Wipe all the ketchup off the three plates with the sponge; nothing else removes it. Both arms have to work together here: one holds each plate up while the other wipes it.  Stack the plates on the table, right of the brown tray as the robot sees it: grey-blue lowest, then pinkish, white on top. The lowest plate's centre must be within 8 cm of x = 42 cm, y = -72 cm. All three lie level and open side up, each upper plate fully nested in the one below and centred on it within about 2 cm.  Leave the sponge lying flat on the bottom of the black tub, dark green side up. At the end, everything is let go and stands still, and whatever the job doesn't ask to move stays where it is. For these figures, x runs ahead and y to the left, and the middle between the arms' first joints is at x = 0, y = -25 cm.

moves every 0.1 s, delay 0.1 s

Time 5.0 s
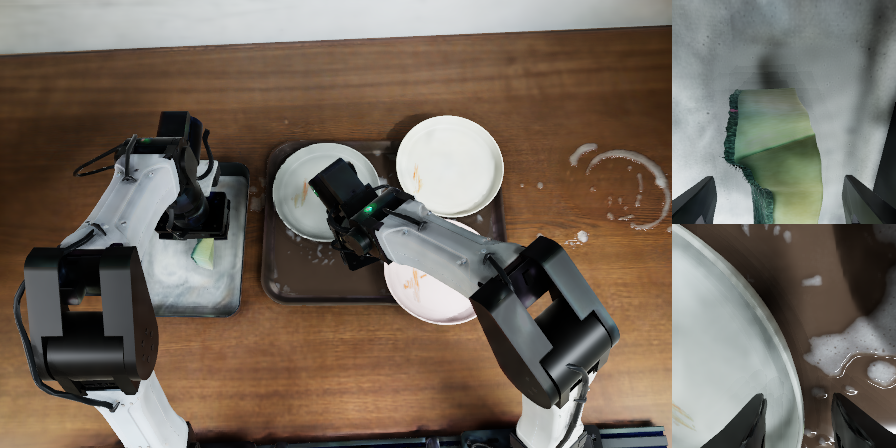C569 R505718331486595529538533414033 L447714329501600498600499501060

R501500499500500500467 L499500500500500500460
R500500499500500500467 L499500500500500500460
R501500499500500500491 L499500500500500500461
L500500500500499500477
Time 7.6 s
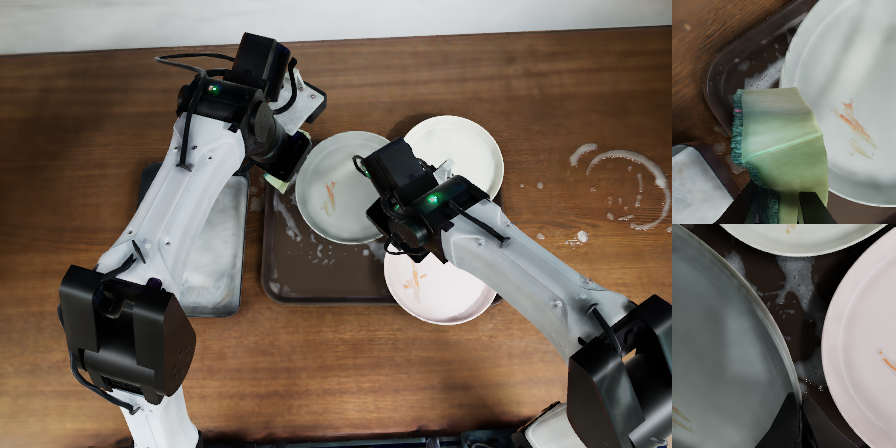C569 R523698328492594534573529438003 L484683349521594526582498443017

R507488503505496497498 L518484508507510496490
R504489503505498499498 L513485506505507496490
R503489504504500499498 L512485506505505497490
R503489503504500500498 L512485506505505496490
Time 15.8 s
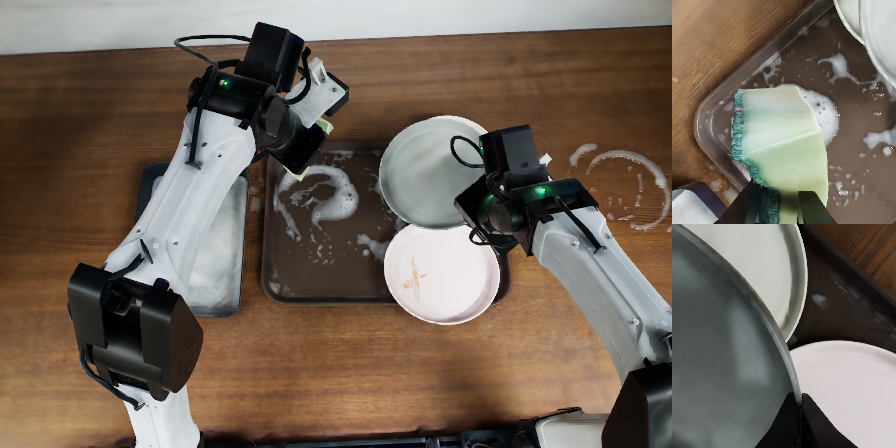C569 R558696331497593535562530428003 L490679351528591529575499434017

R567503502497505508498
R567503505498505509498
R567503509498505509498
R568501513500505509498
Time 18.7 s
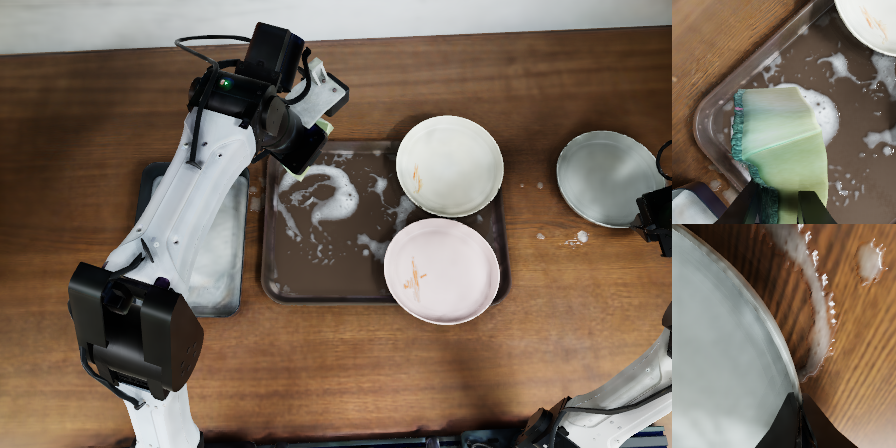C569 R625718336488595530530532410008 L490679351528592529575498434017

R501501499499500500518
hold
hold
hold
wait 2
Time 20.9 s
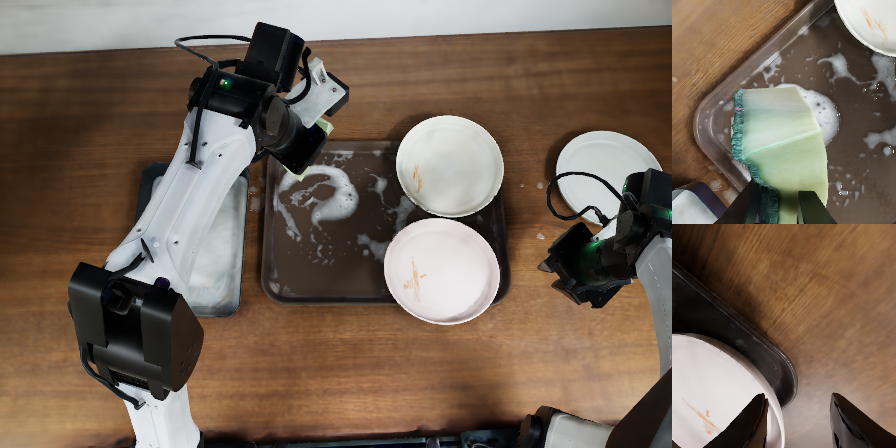C569 R577701308475596513564526428031 L490679351528592529575498434017

R458499473498493498500
R470500479498497498500
R486501486
R494501491499502498500
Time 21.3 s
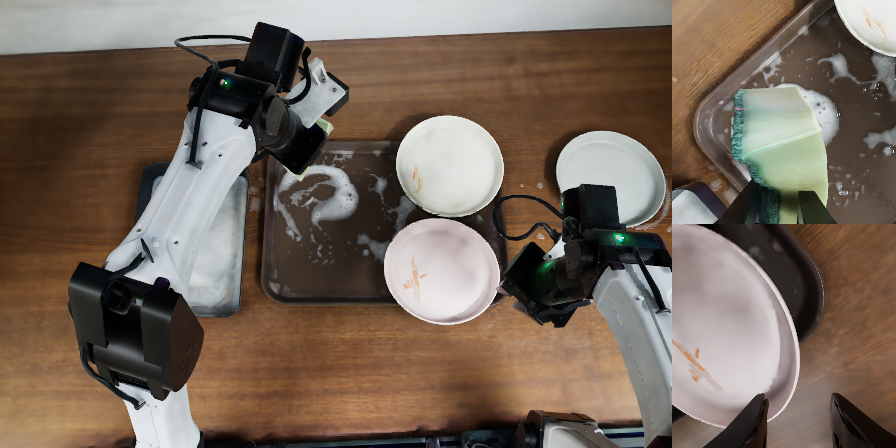C569 R563700300474596508572525436031 L490679351528592529575498434017

R499501493500503498500
R499501494
R499501494
R499501494
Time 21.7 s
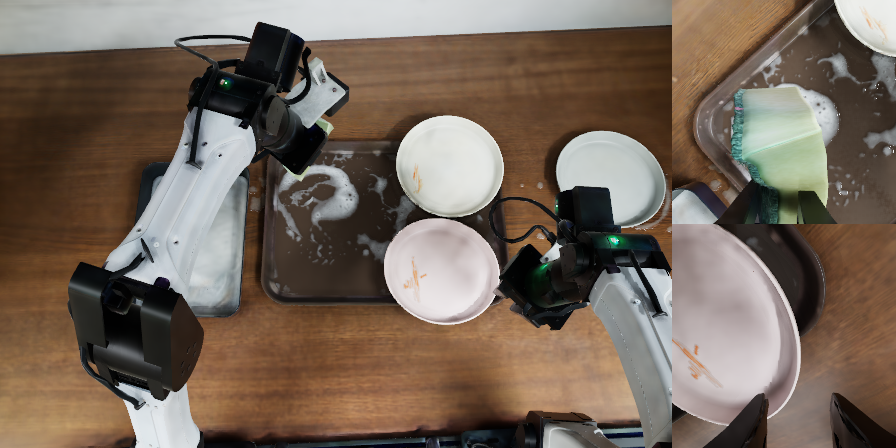C569 R562700299475596508571524434031 L490679351528592529575498434017

R500501496
R500501498
R500501498
hold
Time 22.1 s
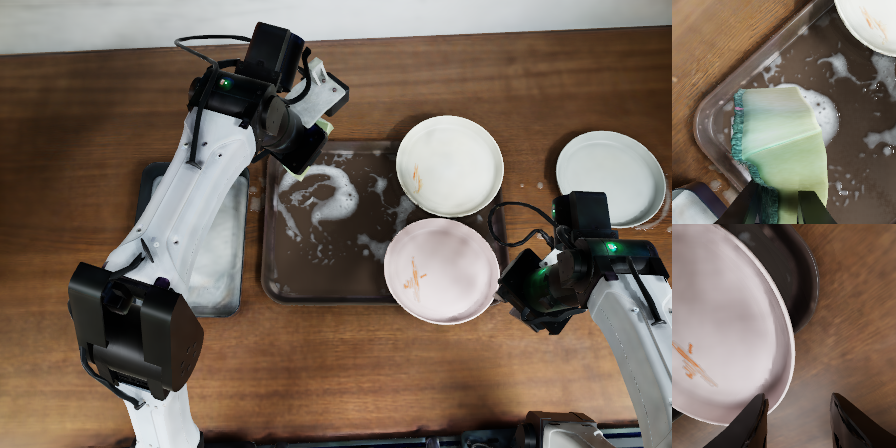C569 R562701298476597508571523434031 L490679351528592529575498434017

hold
hold
hold
R501510500
R502519500501499502500
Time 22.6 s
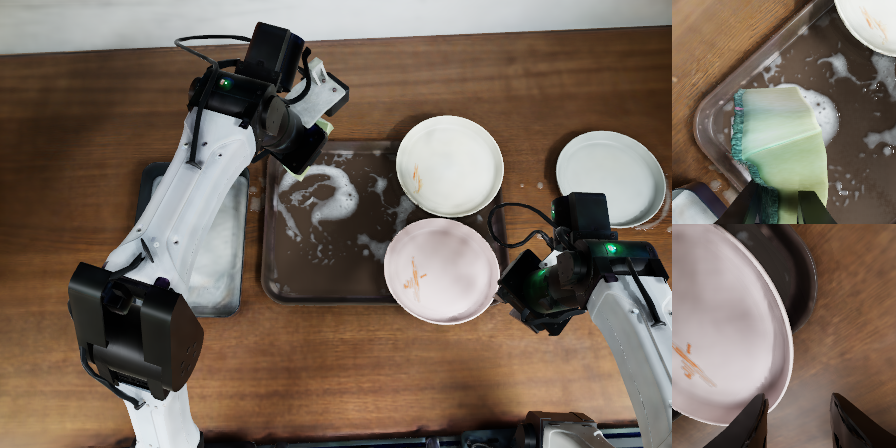C569 R562701298476597508571523434031 L490679351528592529575498434017

R501525502
R499527502
R497525504
R494521504
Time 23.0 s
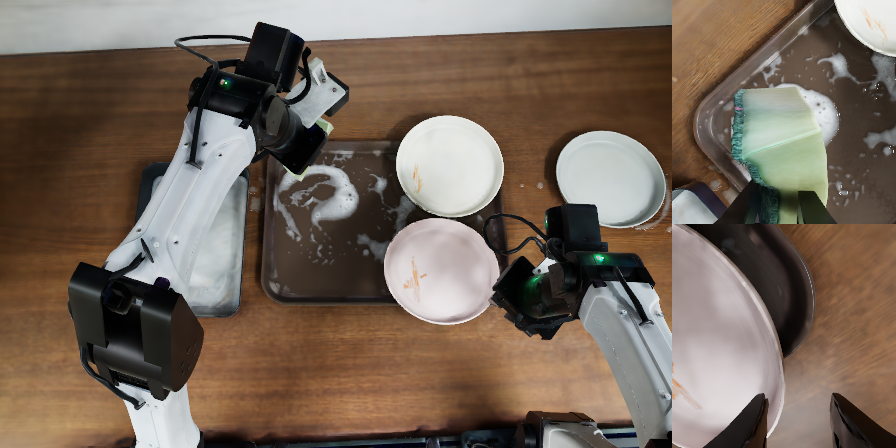C569 R562709298476597510571525434031 L490679351528592529575498434017

R492516505
R491513505
R494509503
R497506502
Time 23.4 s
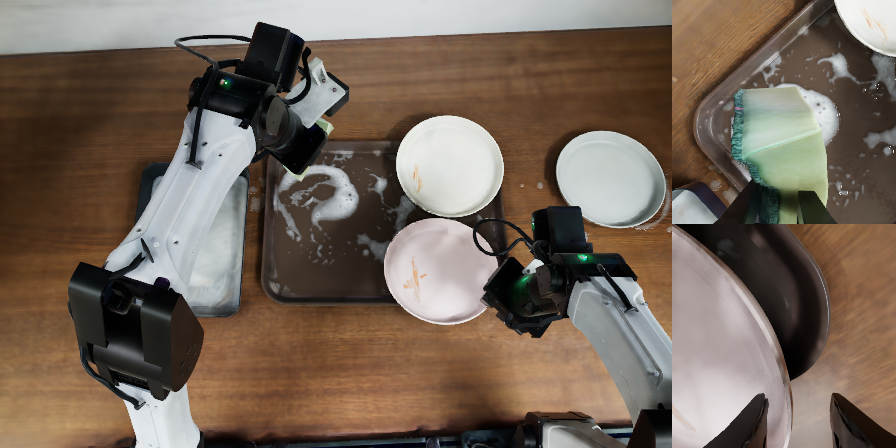C569 R560713300476597510572525435031 L490679351528592529575498434017

R498503501
R498503502
R499503502
R499503502
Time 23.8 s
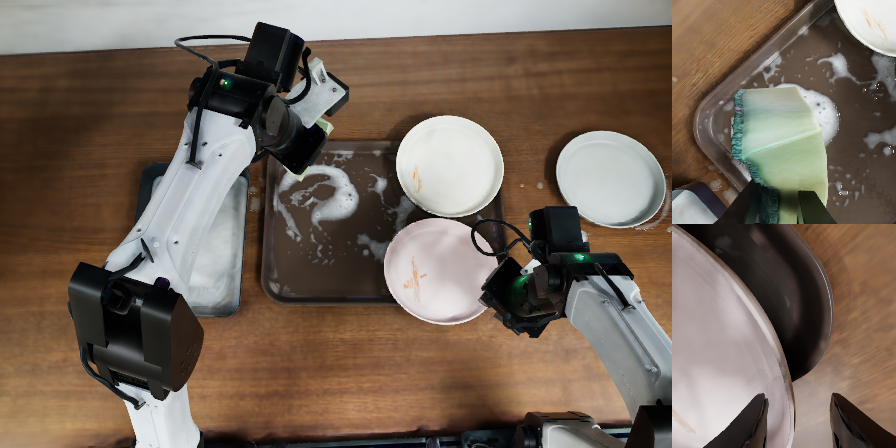C569 R560714300476597509572524435031 L490679351528592529575498434017

R499502501
hold
hold
hold
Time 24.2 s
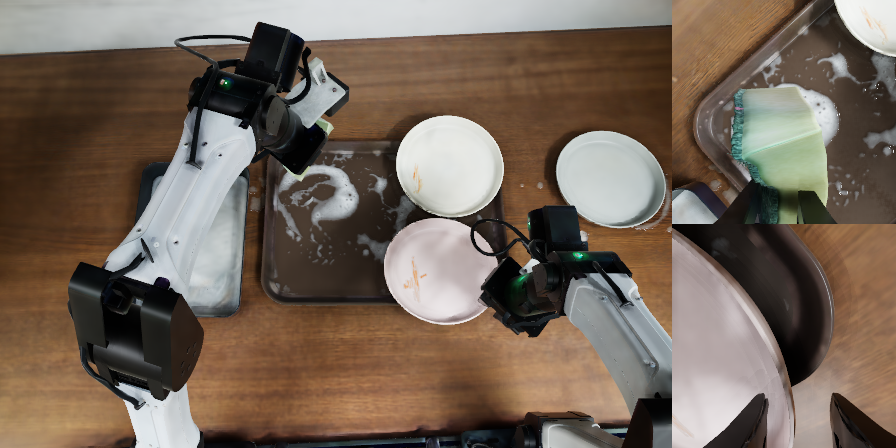C569 R560714300476597509572524434031 L490679351528592529575498434017

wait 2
R499500501500501501469
R499500501500501501469
R500500500500500501491
hold
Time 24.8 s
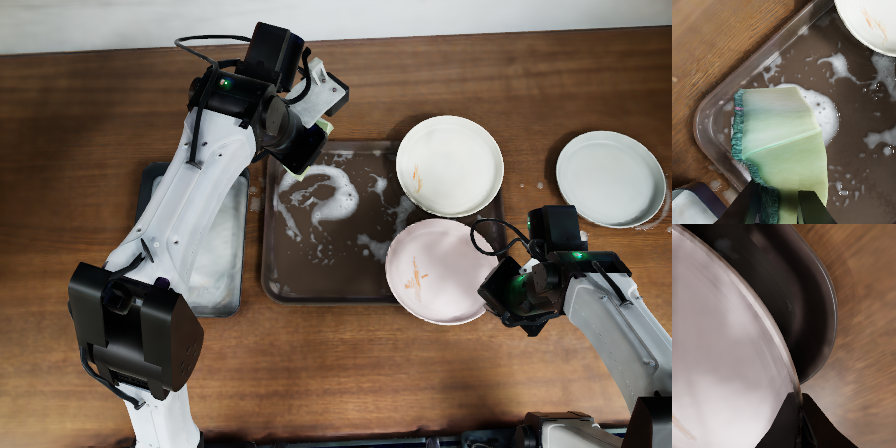C569 R560714300475596509571525434003 L490679351528592529575498434017

hold
hold
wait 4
R500488500
R500476500
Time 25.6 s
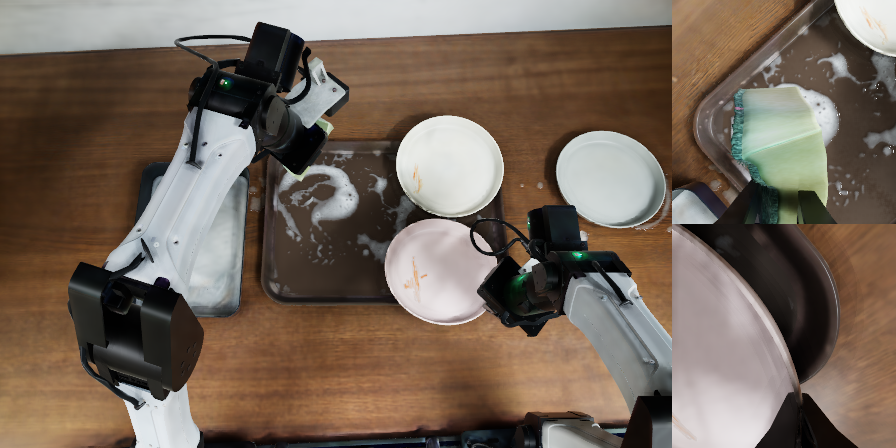C569 R559714300474596508571525434003 L490679351528592529575498434017

R496458507503500499498
R492445519508500498498
R474449539515500495498
R459462550518501492498
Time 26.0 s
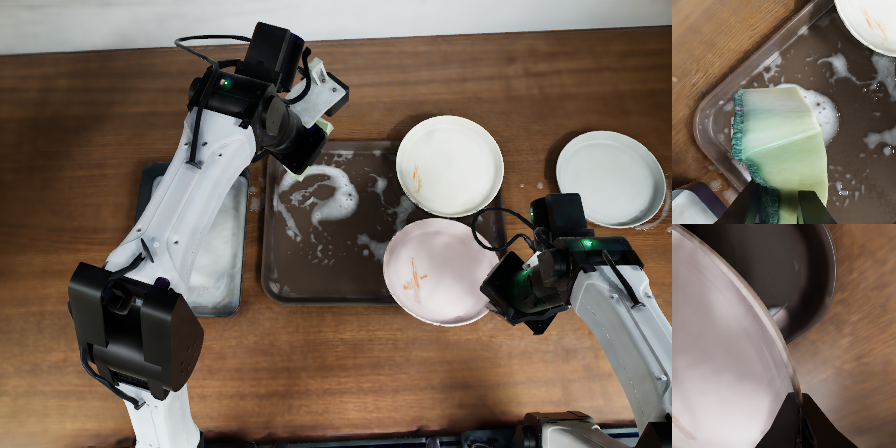C569 R555702302475596507573524437003 L490679351528592529575498434017

R450476554518504490498
R450484555517508489498
R455487554517510488498
R458486553517510488498
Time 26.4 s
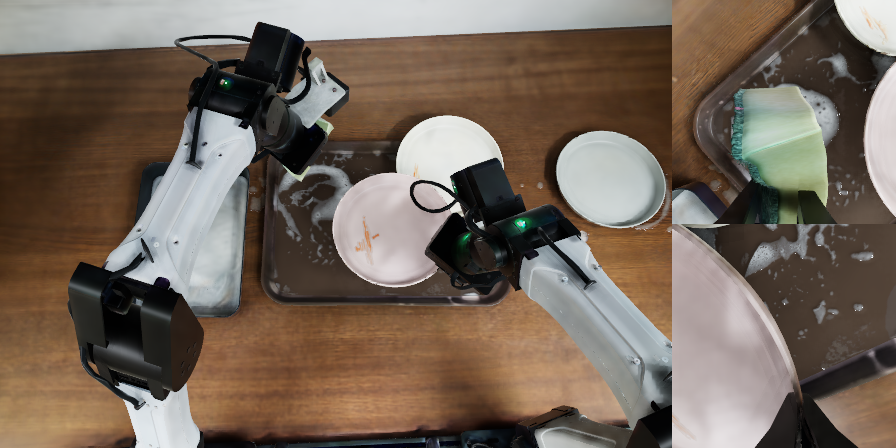C569 R538698315479596521578529445003 L490679351528592529575498434017

R470485545516510490498
R479485537514509492498
R492486525511508495498
R498486519509506497498
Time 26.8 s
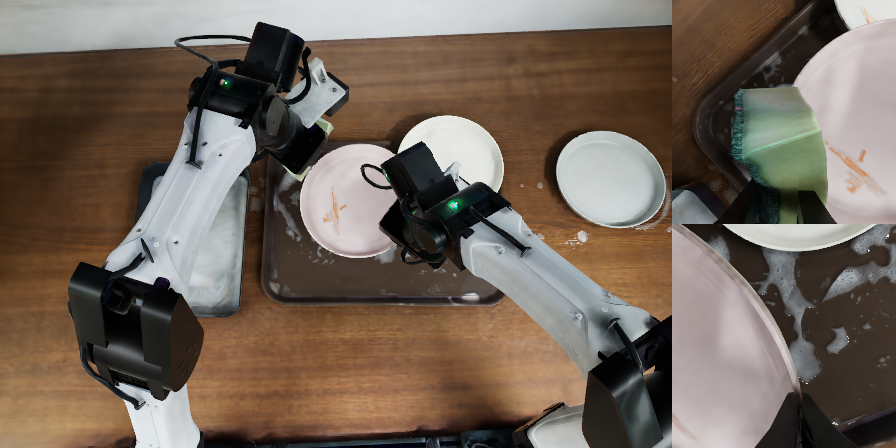C569 R526698325489594531579528445003 L490679351528592529575498434017

R501487514507505498498
R499487512507504499498
R498487512506503499498
R498487511506503499498
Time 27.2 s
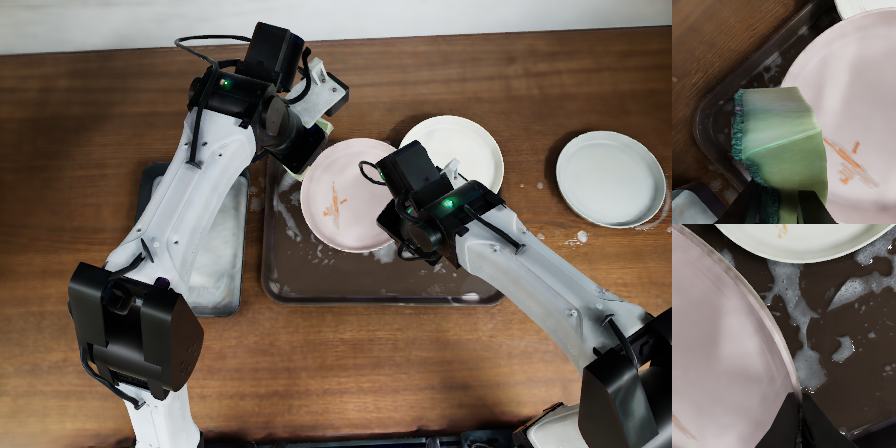C569 R527697327491594534578528444003 L490679351528592529575498434017

R499489509505503499498
R500494505503502499498
R500497503
R499498501
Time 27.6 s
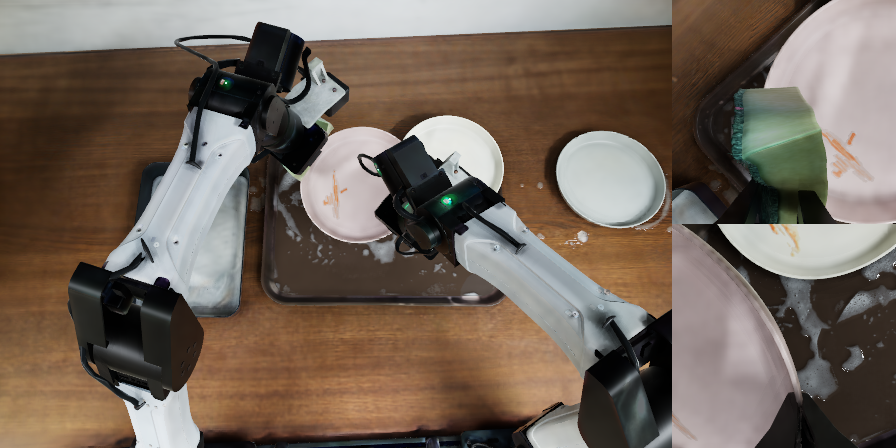C569 R526695329493592538577529443003 L490679351528592529575498434017

hold
hold
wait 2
L510500499501506502490
L519500499503513503490
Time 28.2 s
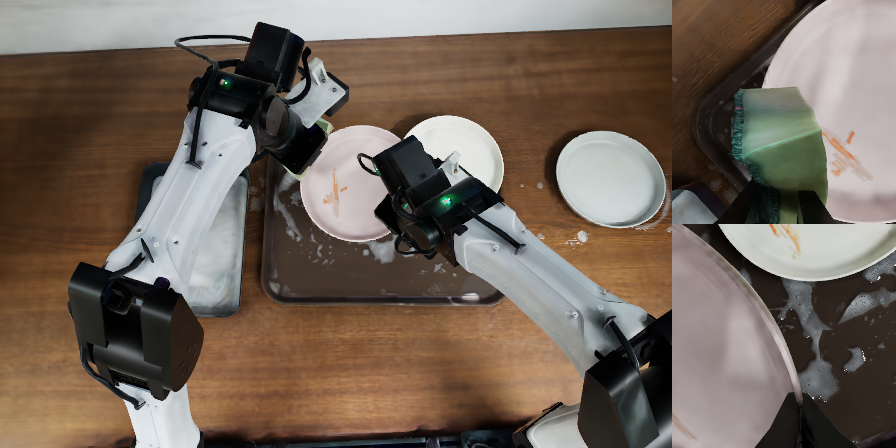C569 R526695329493592538577529443003 L490679351528592529575498433017

L533503499505522505490
L544505498506529507490
L538516499504525506490
L525526502503517505490
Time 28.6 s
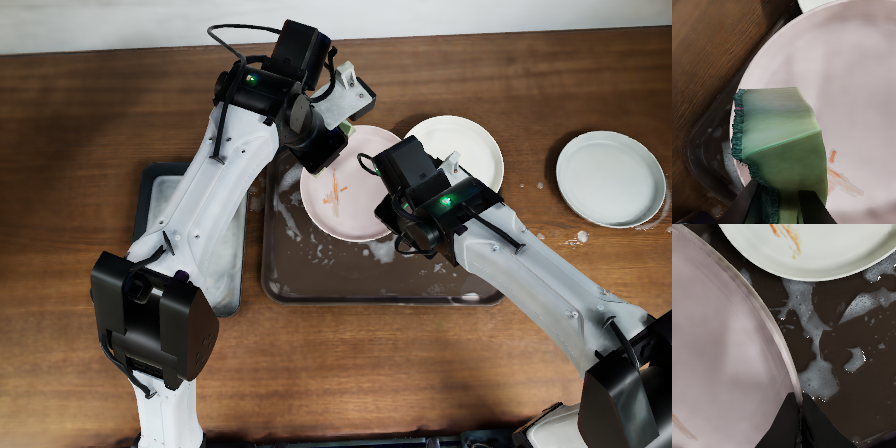C569 R526695329493592538577529443003 L499680351530592527561503421017

L513526506502509503490
L506524506501505503490
L499522495499504503490
L493520486498503503490
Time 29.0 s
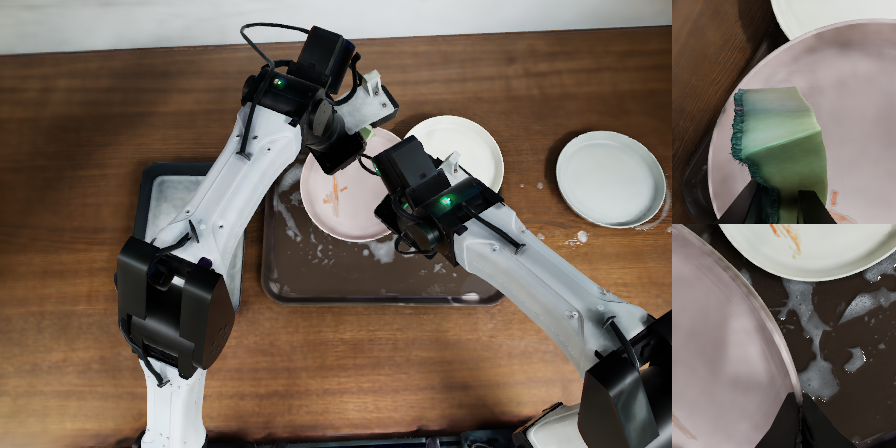C569 R526695329493592538577529443003 L505685355531591528554507416017

L490519470498503503490
R500497501 L488515458498502503490
R500495503 L493511454498502503490
R500495503 L501510456498502502490
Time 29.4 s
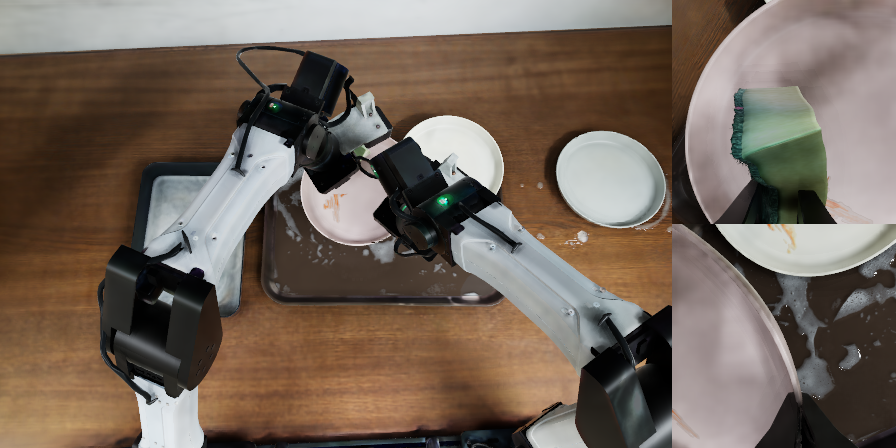C569 R526696329494593536578527443003 L502690347531591527553507415017

R500495503 L506507467
R501495503 L508506472497501502490
R501496503 L511504489496501501490
R500496502 L513500503496500500490
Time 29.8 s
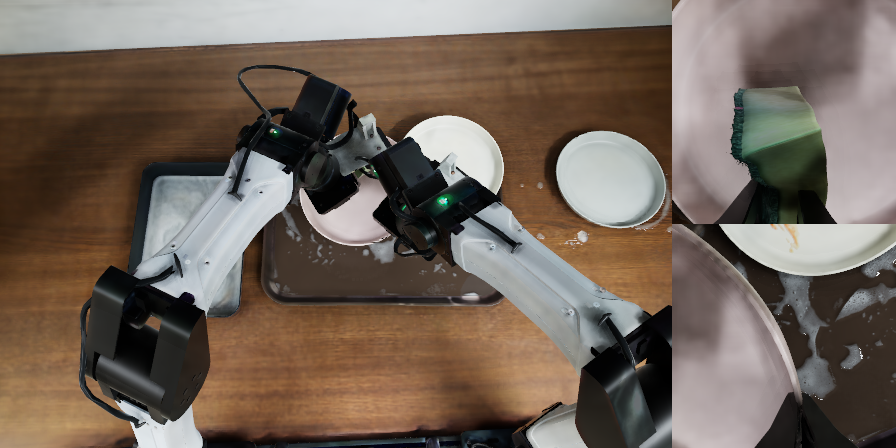C569 R526696329494593537578528444003 L502691342529591528552510415017

R499496501 L511496521
R501498498 L511497533
R500499497 L505498531
R498499496498497501498 L498499527
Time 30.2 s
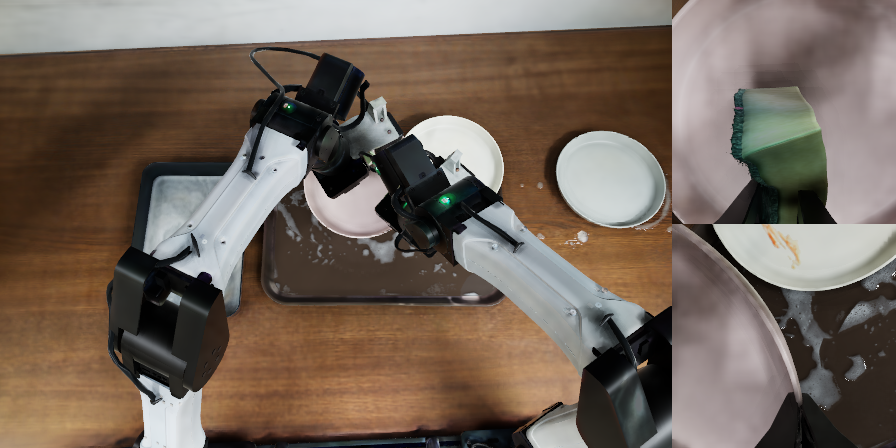C569 R527695331495592540576529442003 L506689348529592525552507415017

R496500495498497501498 L494503510
R496500496498497501498 L494506495
R497501497499497500498 L496510477500503501490
R497501498 L494512463500503501490
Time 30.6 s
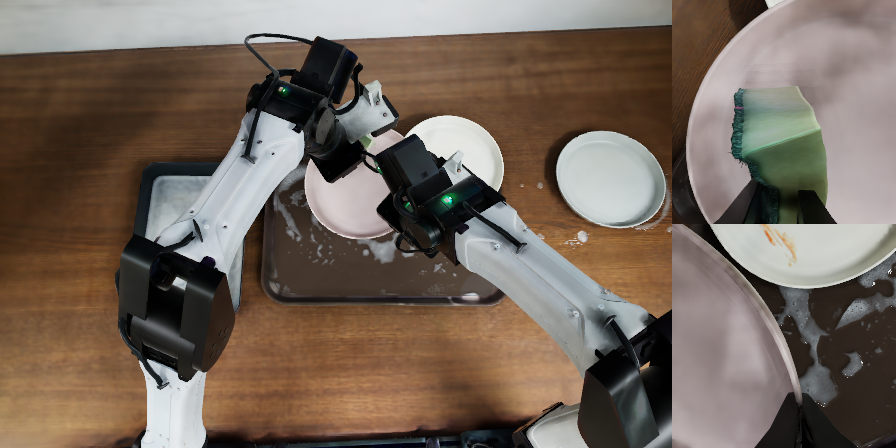C569 R527695329494592538576528442003 L504689352531591526553506416017

R496499501 L495511457500503502490
R498499503 L497513455498502503490
R501499504502502500498 L502512465497502503490
R502499505502503500498 L504511473496502502490
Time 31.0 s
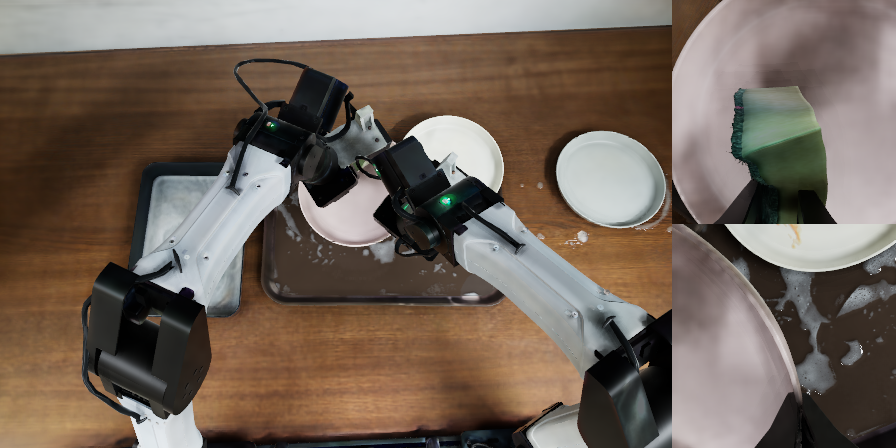C569 R525695328491593536579528445003 L502690344530591530553511416017

R503499505502504500498 L506508490495501501490
R503499504502504500498 L507505504495501501490
R504499503501503500498 L509501519496501500490
R505501500 L509502529496501499490
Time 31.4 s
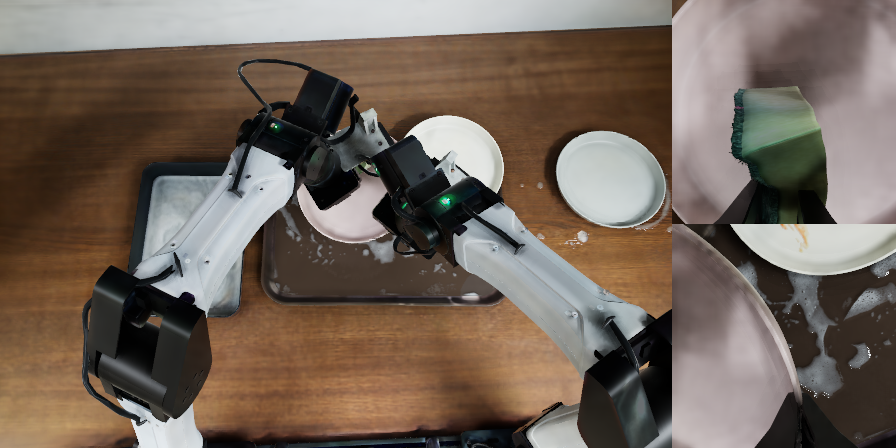C569 R525695330491592538577530444003 L503689344528592528552510415017

R502502497 L508501527498502499490
R499502495498498500498 L502500526
R496502494497496500498 L497492515
R496502494498496500498 L496485504
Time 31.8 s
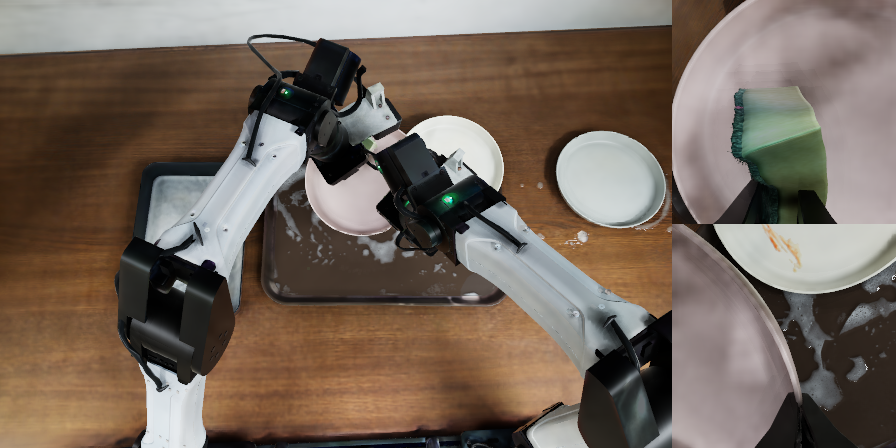C569 R527694331494591540575531442003 L505688352529592525553507415017

R497503495498497500498 L490474498500498499490
R500504497499498498498 L483466496500493497490
R503505498499499497498 L472474497499485495490
R504505499499500497498 L465479498500477493490
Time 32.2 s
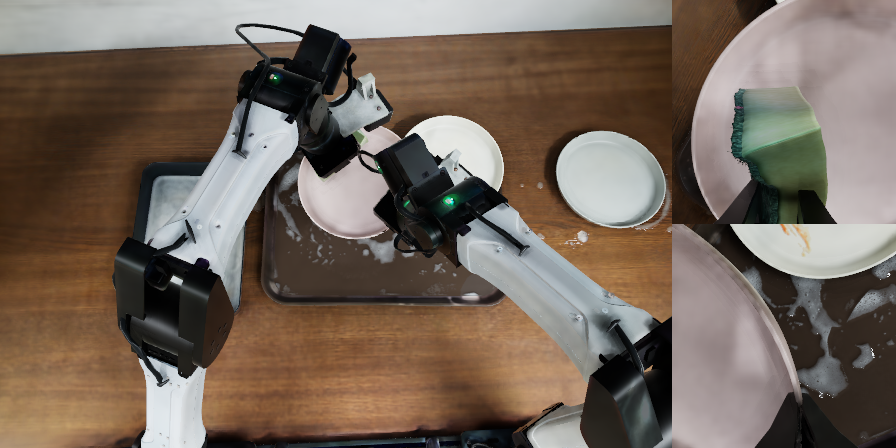C569 R525693330490592539576532444003 L499684352527593523558504418017

R504505500 L470482495500478492490
R503505500 L477487492499482494490
R503505500 L489491492499489496490
R503505500 L496493493500494497490
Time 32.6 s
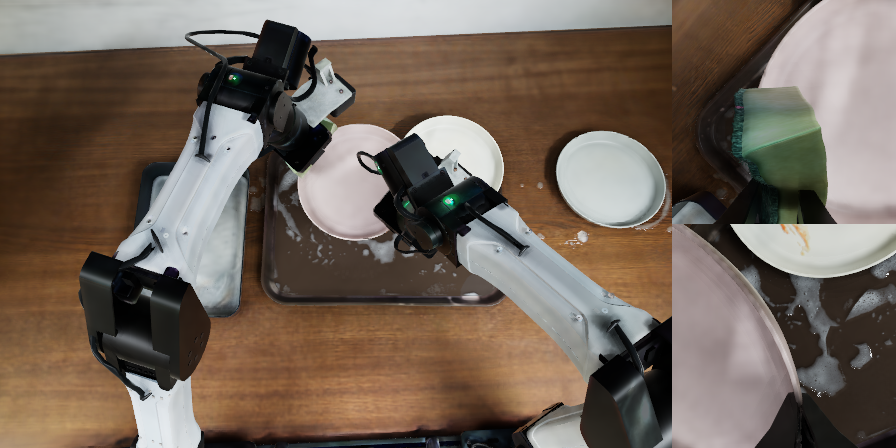C569 R525694330490592539577532444003 L491681353526592528572500431017

R503505500 L499492494501497498490
R502505500 L499491494
R502505499 L499490494
R501505499 L499490494
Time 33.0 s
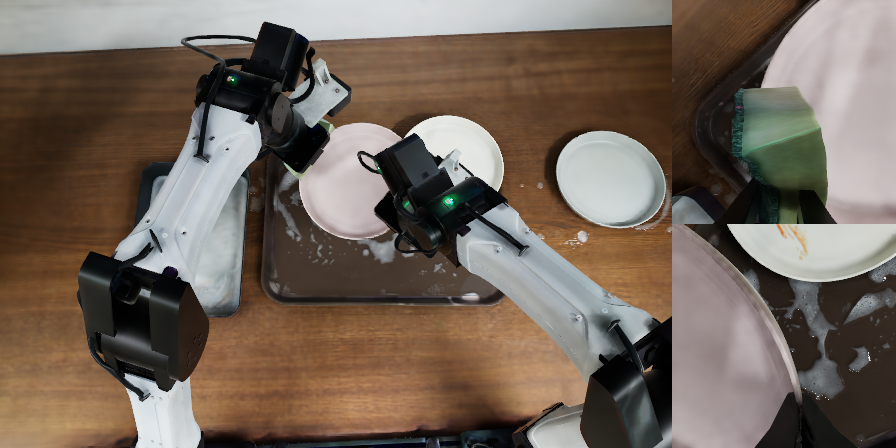C569 R526694330492592539577531444003 L490682352526592528574499433017

R501504499 L499491495
R501503499 L500494497
R501502499
L500502499
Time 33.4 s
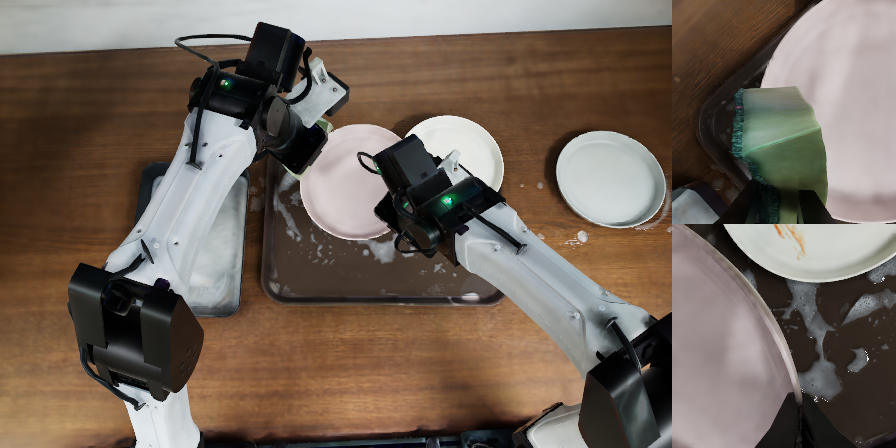C569 R526694330492592539577530444003 L490679351527592530575500434017

R501502499 L500502500
hold
hold
R500502499
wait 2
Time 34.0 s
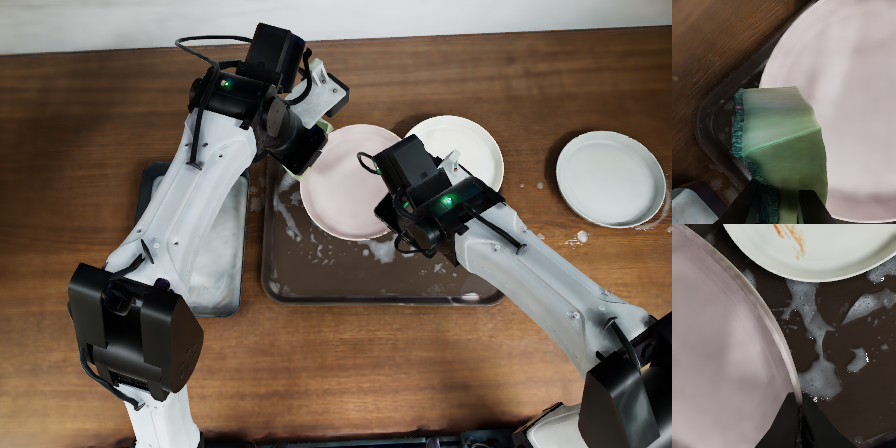C569 R526694330492592539577530444003 L490679351527592529575499434017

hold
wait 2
R512500500499502501498
R524501501499504502498
R545500502499506503498
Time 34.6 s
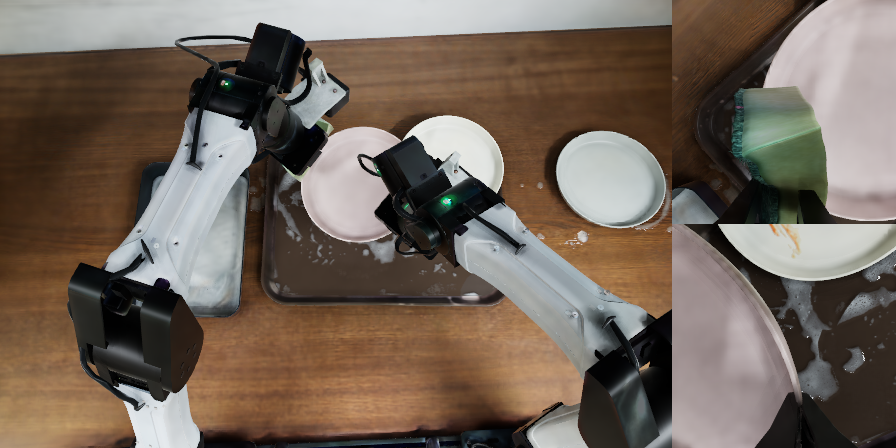C569 R529697329494593536576528441003 L490679351527592529575499434017

R559495505500508506498
R567489508502508508498
R568488508502507509498
R567491506501506509498
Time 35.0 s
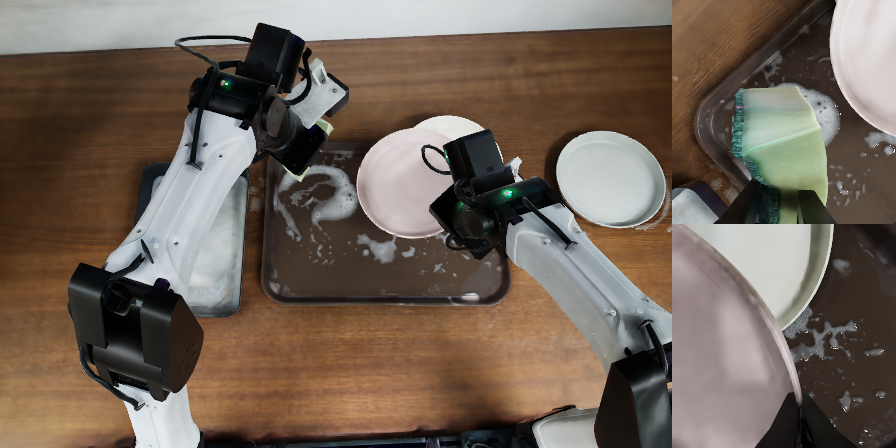C569 R549699330497594533566527430003 L490679351527592529575499434017

R566492505501505508498
R566493504501504508498
R566493504502504508498
R567494508502504508498
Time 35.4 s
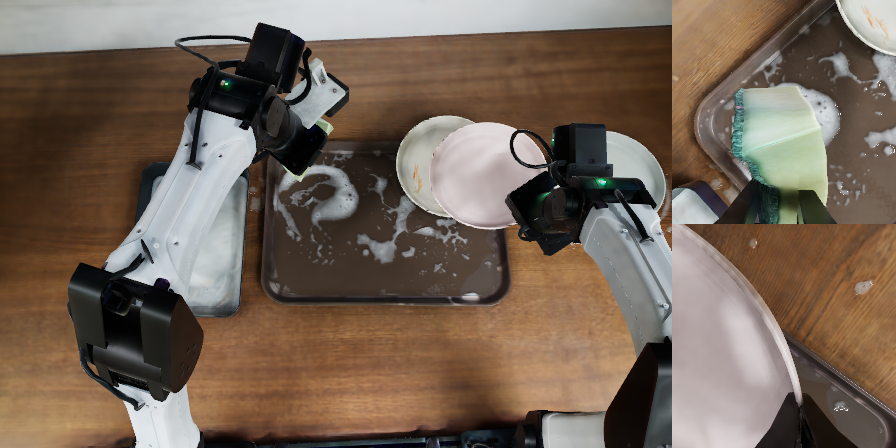C569 R575700331496595531553528420003 L490679351527592529575499434017

R567493513502504508498
R568491515503504508498
R570491515504504507498
R570493515505505507498
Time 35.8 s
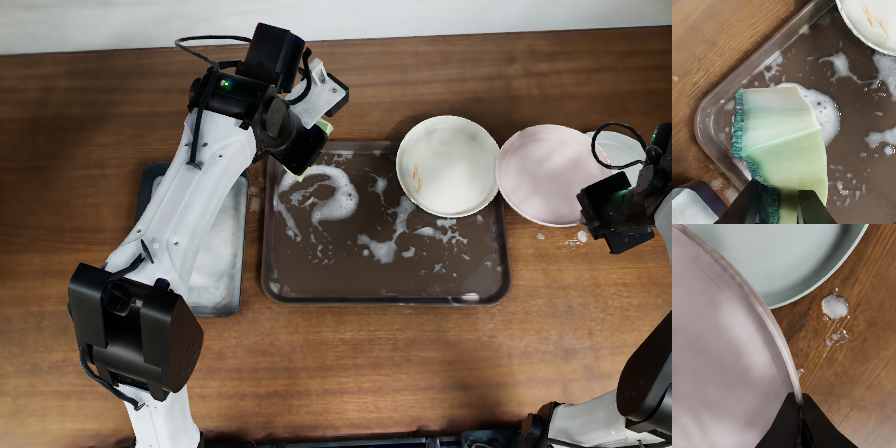C569 R603701331493596526539527412003 L490679351527592529575499434017

R570495515505505506498
R555508514505503505498
R541520513505502503498
R521523511505499503498
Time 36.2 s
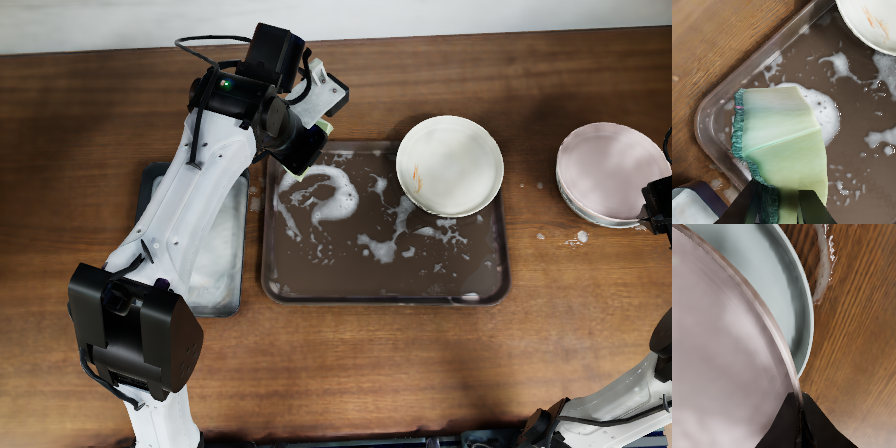C569 R623707333490596526529527408003 L490679351527592529575499434017

R510519510506498502498
R505511509506498501498
R501511505505498502498
R499509502503499503498
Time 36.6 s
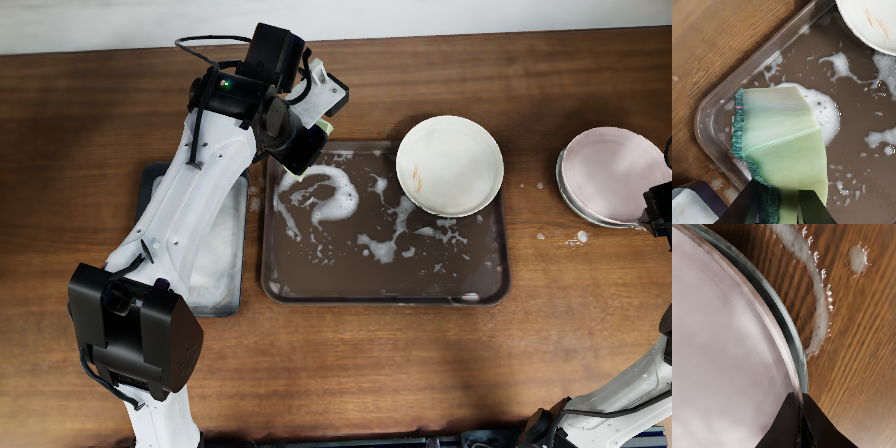C569 R626713335491596528530529409003 L490679351527592529575499434017

R499505501503499503498
R500500503503499503498
R500498503504499502498
R500498503504499502498
